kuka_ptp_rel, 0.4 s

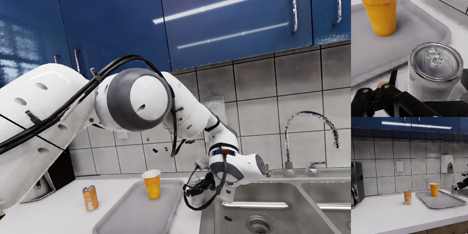R joints -34 49 0 -90 68 109 42, 663 -194 59, 45 76 -47, 86 -50 1, 87. Camera -58 -344 469, 96 25 -11, 24 -96 -14

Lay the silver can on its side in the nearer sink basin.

PTP_REL {A1 0.11, A2 0.09, A3 -0.04, A4 0.02, A5 0.11, A6 0.33, A7 -0.33}
GRIP(82.9)
